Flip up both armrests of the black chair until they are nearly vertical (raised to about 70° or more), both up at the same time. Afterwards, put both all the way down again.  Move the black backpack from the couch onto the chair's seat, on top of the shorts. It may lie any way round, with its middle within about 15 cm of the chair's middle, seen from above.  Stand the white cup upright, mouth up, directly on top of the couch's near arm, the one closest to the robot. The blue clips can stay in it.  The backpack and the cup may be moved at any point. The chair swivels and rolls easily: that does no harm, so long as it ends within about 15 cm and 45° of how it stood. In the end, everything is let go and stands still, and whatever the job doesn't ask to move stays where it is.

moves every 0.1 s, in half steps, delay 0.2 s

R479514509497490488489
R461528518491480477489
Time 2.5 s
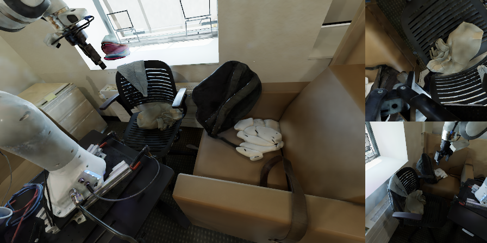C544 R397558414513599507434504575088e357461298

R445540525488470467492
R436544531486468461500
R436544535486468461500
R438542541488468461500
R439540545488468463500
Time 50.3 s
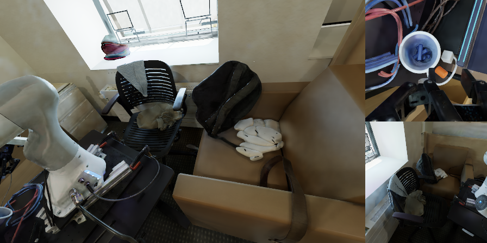C544 R300599301487550414501414449039e354460331

R502556436498494502500
R499554444498494502500
R495552450
R489550447
R485552443
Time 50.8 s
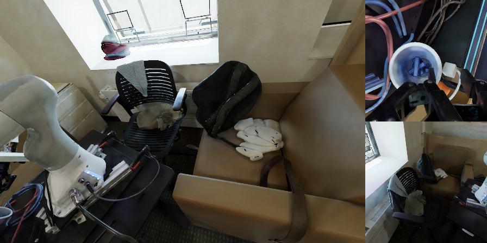C544 R301607288489550414501414450039e347462330

R486542459
R487534475
R488524491
R488520497
R488516499500498504460
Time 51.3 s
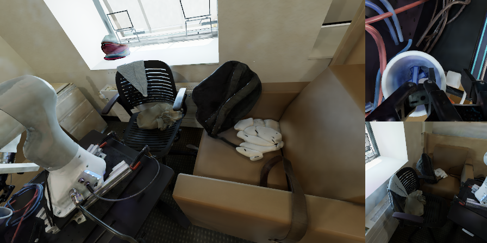C544 R300611281490550414501413450039e342465329

R490516499500498504460
R492516498500498504464
R496512498500498502474
R498508498500498500484
R502504498500500498490
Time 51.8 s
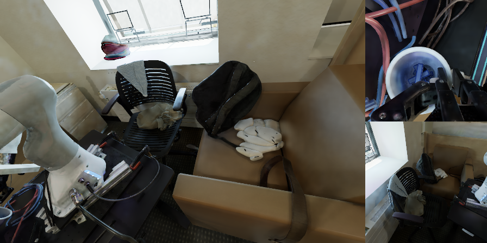C544 R299612281489550414503414450010e340466330

R506504498500500498491
R508504498500500498491
R508504498
R508504498
R508504498
R508504498
R508504498
R508504498
R508504498
R508504498
R508478498
R508452498
R506424506
R503394514
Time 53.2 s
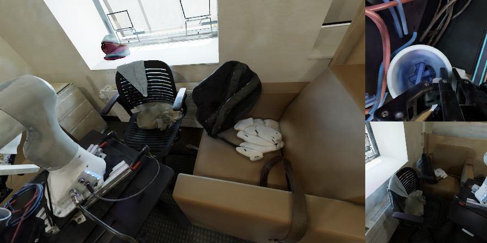C544 R298612281489549414503414450009e341465330

R492370538
R483354557
R476350577
R475350587
R473354589
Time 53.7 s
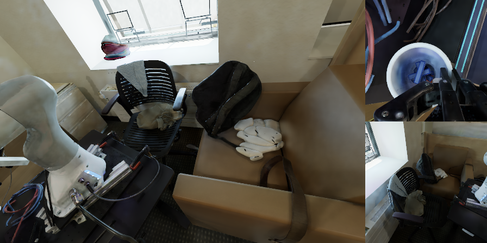C544 R294598286490550414503414449008e353460327

R471358589
R471360587
R471362587
R485396561
R498428538
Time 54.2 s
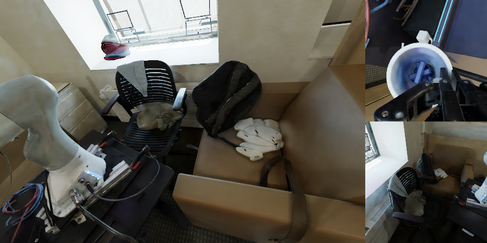C544 R286577302488550414504414450008e366456324

R511456515
R518470505498496494492
R520472503498496496492
R518472503
R514474505
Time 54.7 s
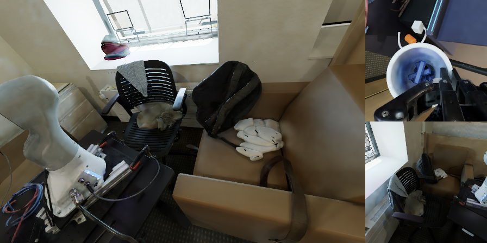C544 R284571306488550414504414450008e370456324

R508478506
R504486504
R502494502
hold
R502504498
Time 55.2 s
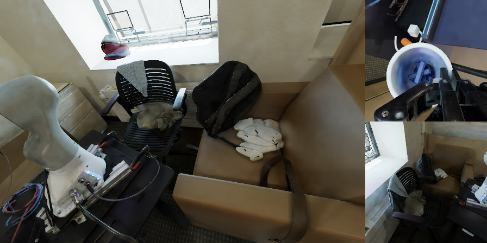C544 R285567307490550414503414450008e372455323

R502506498
R502506498
R502506498
R502506498
R500504500
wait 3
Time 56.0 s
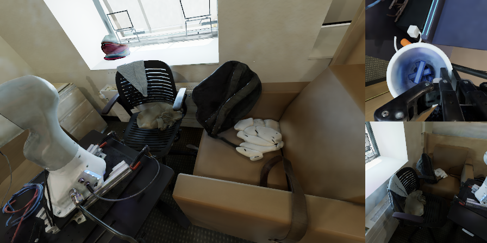C544 R286568307490549414503413450008e372455323

R498504506e498500502
R499506518502504500492e498500504
R502512538506506498492e498500504
R506518564508510496492e498500506
R511526593512516495492e498500508
R518532617516520495492e497500510
R526538638518524493492e497500514
R540542654521526489492e499502516
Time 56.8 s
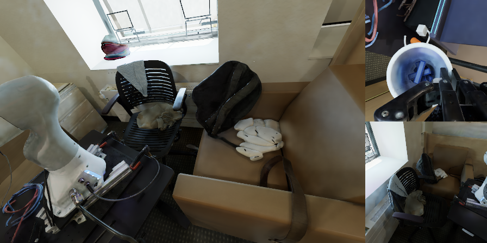C544 R288570318485553417498416446008e372455324

R555544669523530487492e499502518
R572544680525532485492e501502520
R592544689525536483492e503502520
R613544695525538479492e505502522
R637544694525540477492e507502524
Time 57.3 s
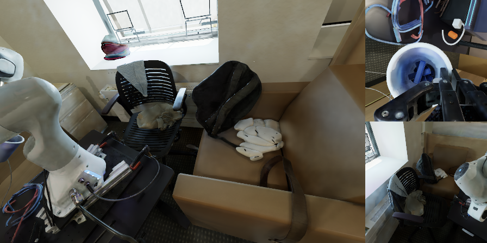C544 R301579349475566429481425437008e374455326

R662542689523542475492e509502527
R686540679524544473492e513502527
R711538664522544469492e515502527
R734534643520544467492e519502525
R752530620518546467492e523502523
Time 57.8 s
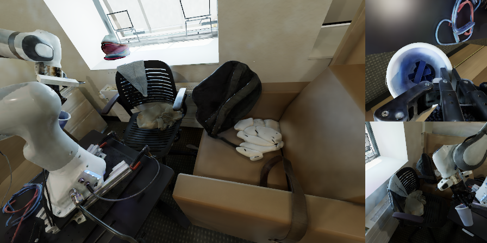C544 R335587383469580448453440436008e377456329

R767528593516546467492e527504522
R779524564514546465492e529504520
R787520532510546464492e531504516
R786516500508546462492e533504512
R782512470506544464492e536504508
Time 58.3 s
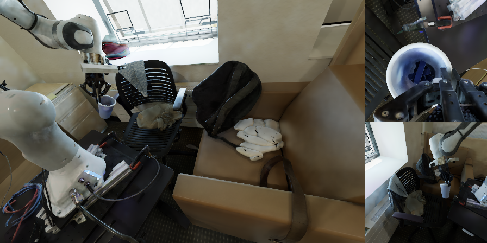C544 R387592398475590465424459449008e382456331

R774508439504542464492e536504504
R761504410500542466492e536504500
R747500387498540466492e536504496
R728498366496538468492e536504494
R707496351496536470492e535504490
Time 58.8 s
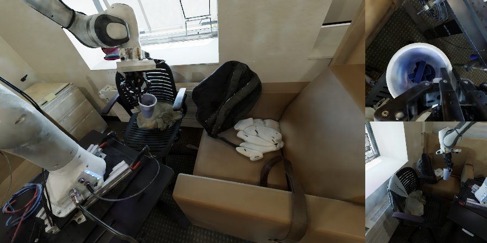C544 R440593382486595470406478473008e388456330

R683496340494536472492e533504488
R660494331493534474492e529504486
R638494329491530475492e527504485
R617492332491528477492e525504483
R597492339491524479492e523504483
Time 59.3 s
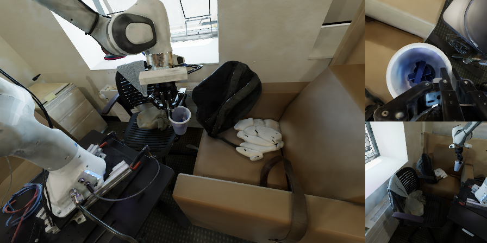C544 R474592347494594467400493497008e394456326

R581492348493522482492e521504485
R566492361493520484492e519504485
R553494377493518486492e517504487
R544494396493514486492e515504491
R536496420495510488492e514502493
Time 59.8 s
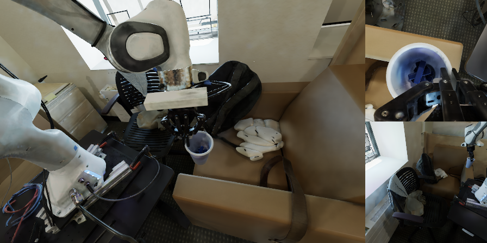C544 R486590314497592462401501512008e396457321

R531496444497508490492e512502497
R528498469498504492492e512502499
R526498493498502492492e510502503
R526500509500498494492
R523500515500498494492
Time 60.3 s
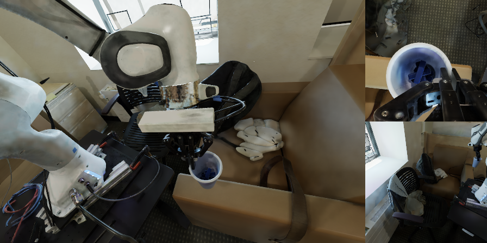C544 R488590299497591459402505519008e397457319

R523500517500498494492
R523500515500498494492
R521500513500498494492
R519500511
R512502507
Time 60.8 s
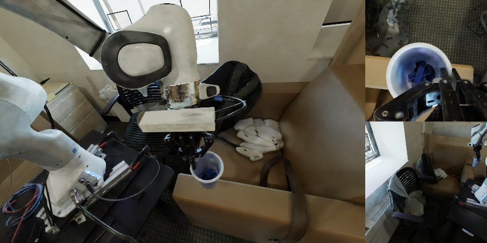C544 R489590301498591459402506518008e397457319

R508502502
hold
hold
hold
hold
